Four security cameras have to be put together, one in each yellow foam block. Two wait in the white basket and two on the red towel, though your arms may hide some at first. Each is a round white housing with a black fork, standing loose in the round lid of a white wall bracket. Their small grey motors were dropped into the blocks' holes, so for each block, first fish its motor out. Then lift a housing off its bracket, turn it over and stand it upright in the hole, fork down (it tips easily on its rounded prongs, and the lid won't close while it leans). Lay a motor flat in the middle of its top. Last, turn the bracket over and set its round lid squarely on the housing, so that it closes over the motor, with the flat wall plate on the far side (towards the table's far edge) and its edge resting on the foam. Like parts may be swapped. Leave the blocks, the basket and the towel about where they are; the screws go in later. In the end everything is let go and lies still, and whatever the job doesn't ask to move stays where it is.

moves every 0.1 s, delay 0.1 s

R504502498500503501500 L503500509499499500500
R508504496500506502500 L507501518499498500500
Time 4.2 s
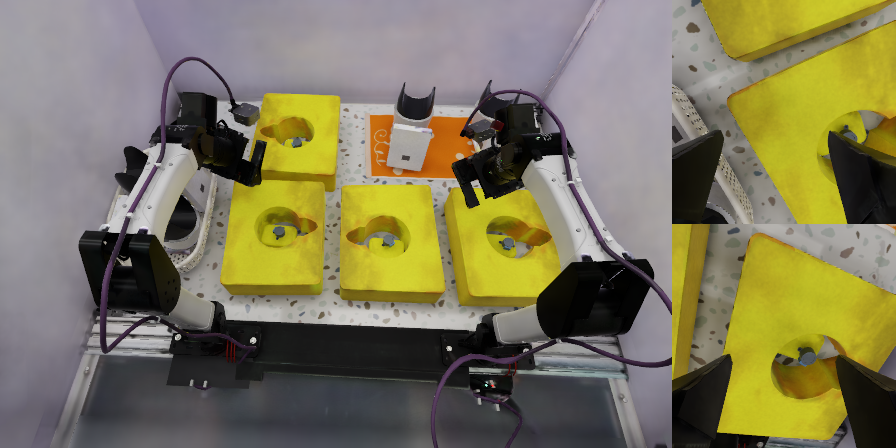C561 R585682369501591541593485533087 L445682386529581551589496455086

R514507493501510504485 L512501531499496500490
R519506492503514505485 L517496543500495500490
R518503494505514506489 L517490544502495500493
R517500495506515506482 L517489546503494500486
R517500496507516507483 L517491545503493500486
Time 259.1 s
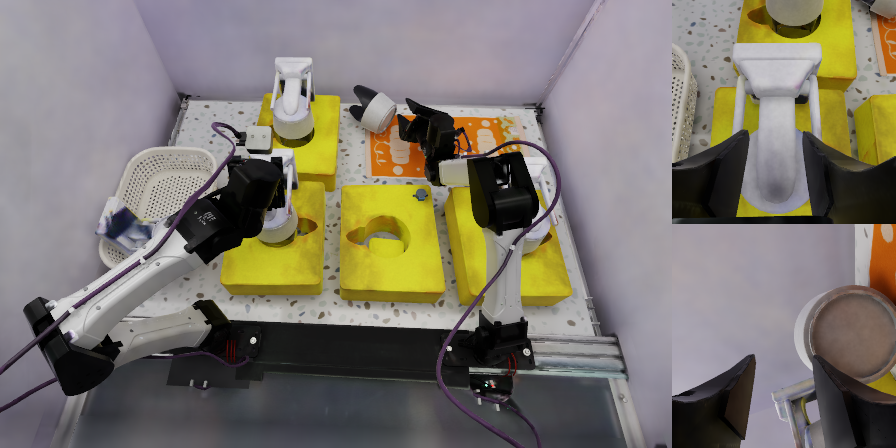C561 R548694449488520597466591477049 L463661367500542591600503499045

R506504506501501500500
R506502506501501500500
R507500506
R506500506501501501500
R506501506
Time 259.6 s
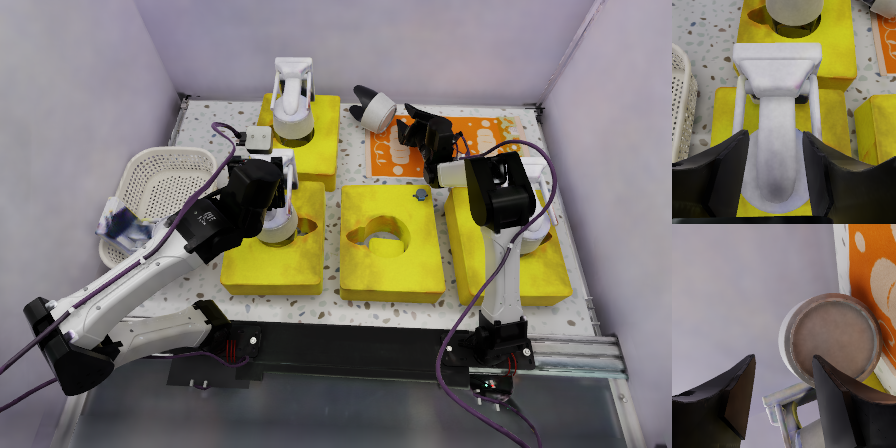C561 R548699449488523597467591474049 L463661367500542591600503499045

R506502505501501500500
R506500505
R506497506
R506494506
R506494506
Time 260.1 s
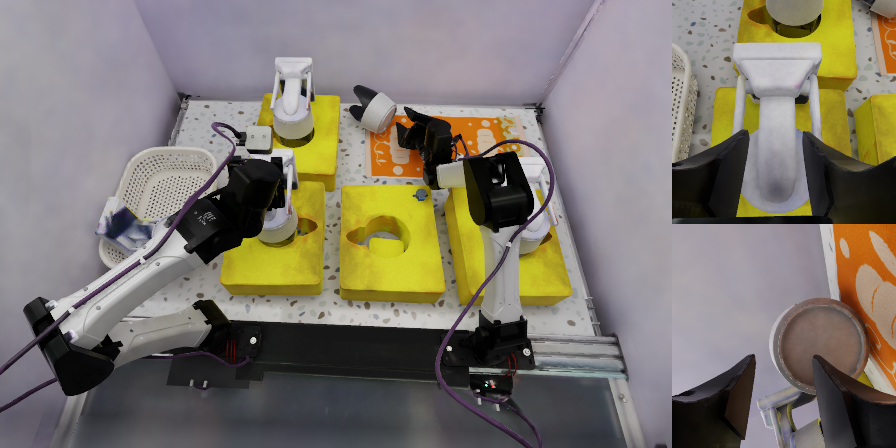C561 R548702449488525596467590473049 L463661367500542591600503499045

R506493506
R506492506
R506493505
R505494504
R503496502
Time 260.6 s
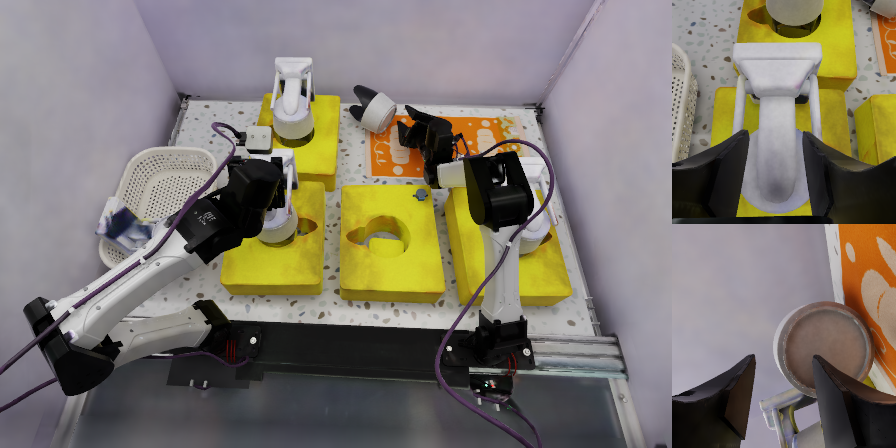C561 R549701450489523597467591474049 L463661367500542591600503499045

hold
hold
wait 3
R499501502499500500494
R499502505499500500494
R498502507499501500490
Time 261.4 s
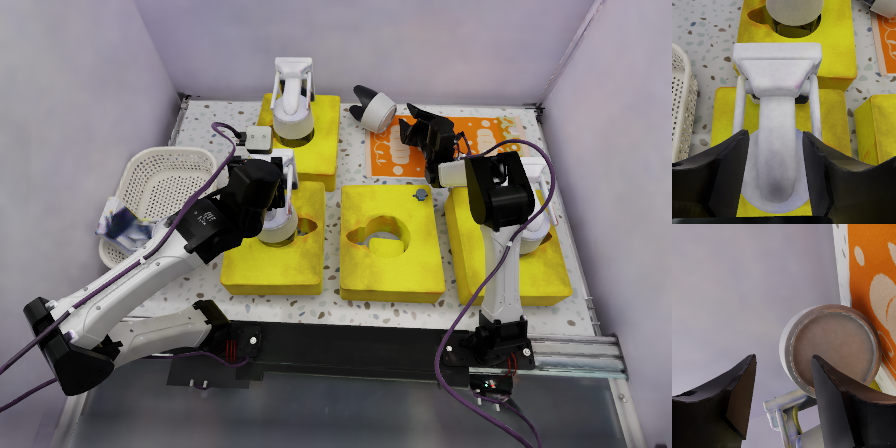C561 R550699451489522597466591476046 L463661367500542591600503499045

R499505508499501500494
R499508507498501500490
R499509507497501500493
R500509507497502500490
R500507507497502500494
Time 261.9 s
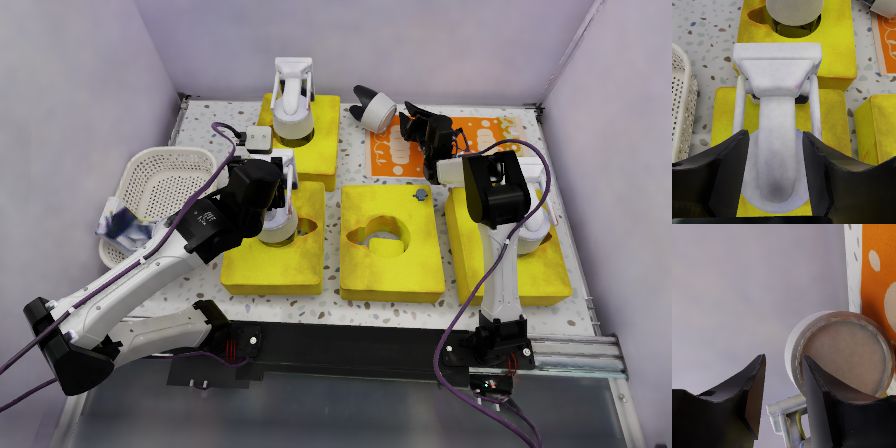C561 R549699454489520597466591478031 L463661367500542591600503499045

R500508507497502500500
R500509506496502500500
R500510507496502500500
R501510507496503500500
R501509505496503500500
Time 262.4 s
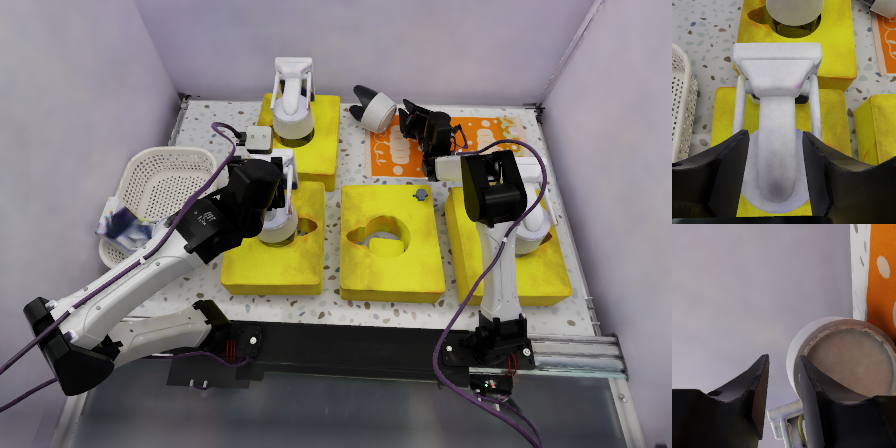C561 R549699457489519598466591479027 L463661367500542591600503499045

R502509502496503500500
R502509500496503500500
R502508500496503500500
R502507500497503500500
R502507500497503500500
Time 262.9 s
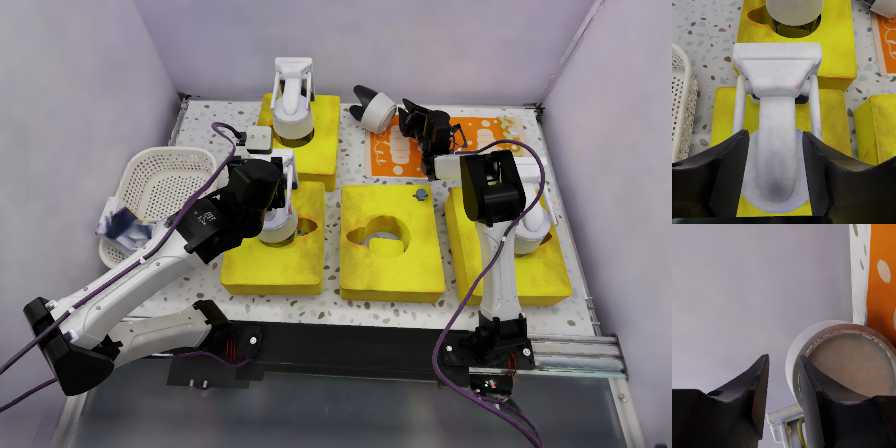C561 R549700458490520598466591478027 L463661367500542591600503499045

R502506500497502500500
R502505500
R501503500
hold
hold
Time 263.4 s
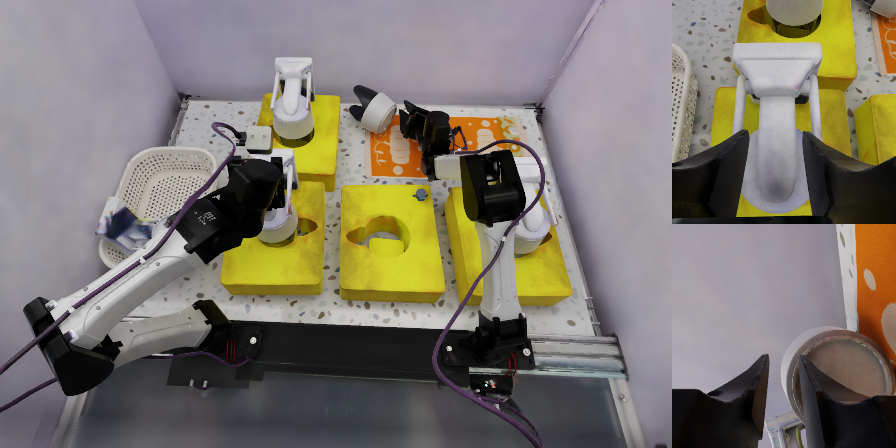C561 R550702458492523597465591476027 L463661367500542591600503499045

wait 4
R495499499
R491499498501498500500
R489499497
R486499496
R486499496501497500500
R487499496
R488499497
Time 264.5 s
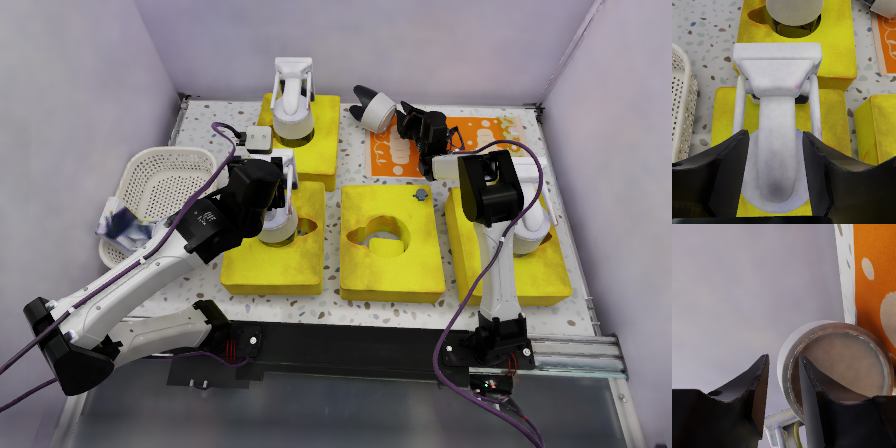C561 R547702458491523597465591475027 L463661367500542591600503499045

R489499497501498500500
R488499496
R490499497
R493499498
R495499498
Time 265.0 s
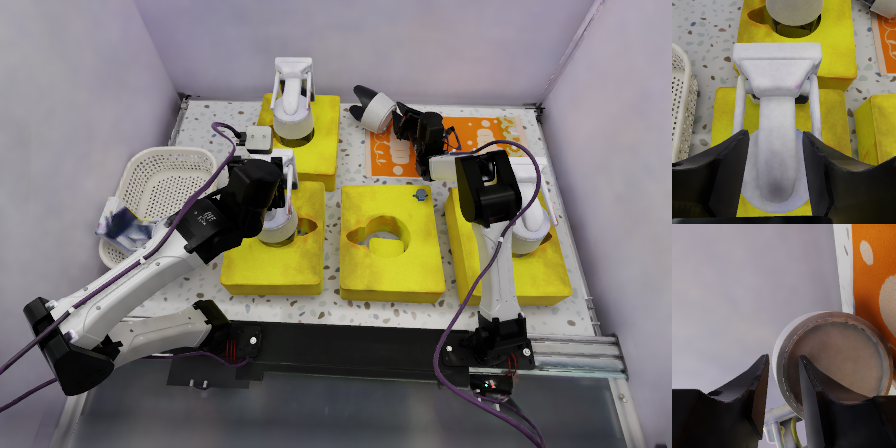C561 R545702457489523597466591475027 L463661367500542591600503499045

R497499499
R497499499
R497499499
R497499499
R497499499
R498499499
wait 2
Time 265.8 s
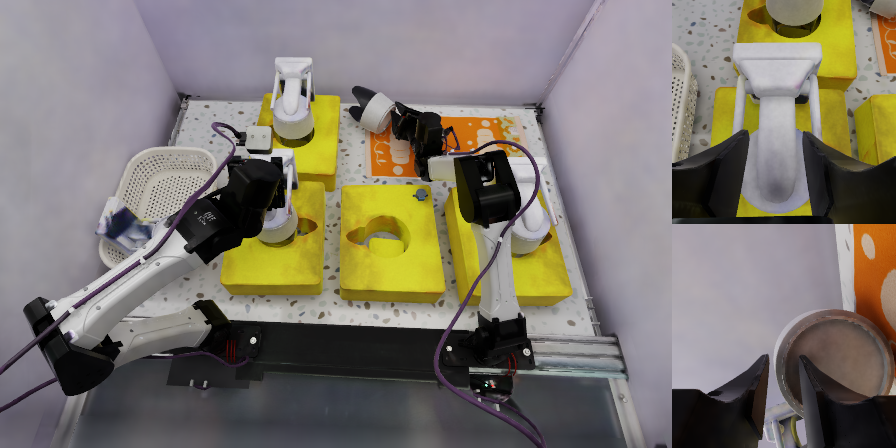C561 R544701457489522597466591475027 L463661367500542591600503499045

hold
hold
hold
hold
R500501499499499500474
R500501499499499500474
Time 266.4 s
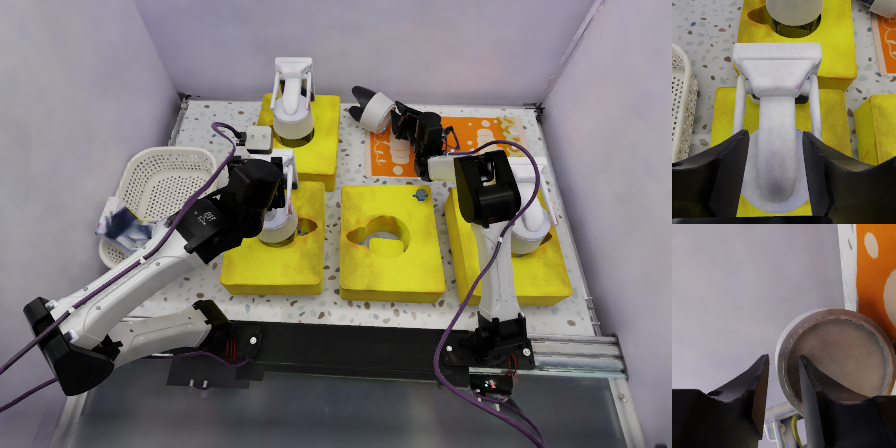C561 R544701457489522597466591476021 L463661367500542591600503499045

R500502499499499500485
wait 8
R500494500501500500498 L504497496500501497500
R500486500502500500498 L509494492500502494500
R500478500503500501498 L517488485500504489500
R500470500505500501498 L524483479501506484500
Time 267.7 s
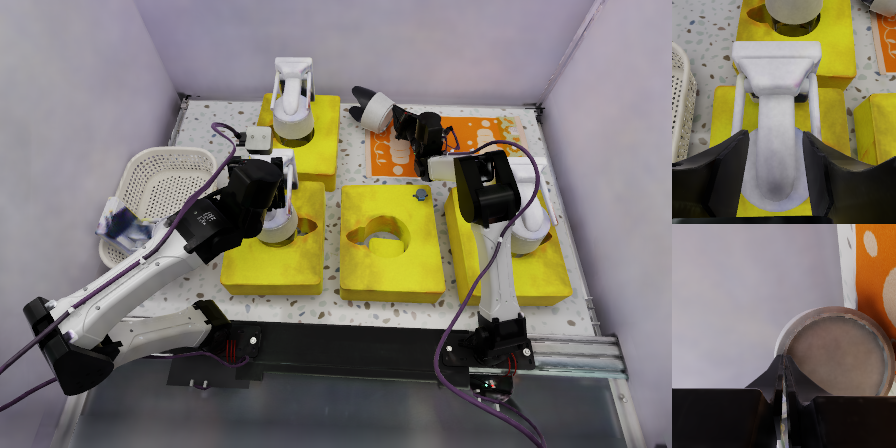C561 R544701457489522597466591476003 L464661366501542591600502498045

R501456499507500502498 L527480475501507480500
R501442499509500502498 L526481473500508479500
R501428498512500503498 L527487472497507478500
R501414497515500504498 L529493471496508477500
R501418497515500504498 L522498479496505483500
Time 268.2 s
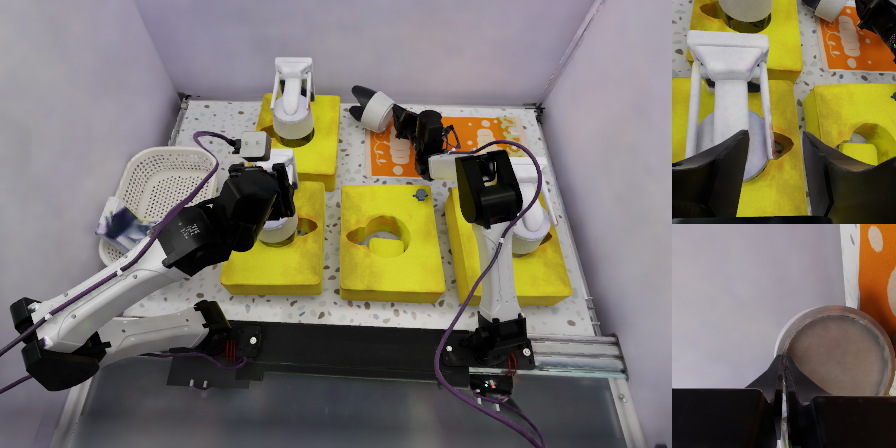C561 R543699456488522597466591475003 L473654357519540590597480489045

R501428498514500504498 L512501487496503489500
R500427495514500502498 L513509487495502489500
R500423492514500501498 L518516481493504486500
R500427492513500501498 L517515482494504488500
R498419485512500497498 L516524482493504487500
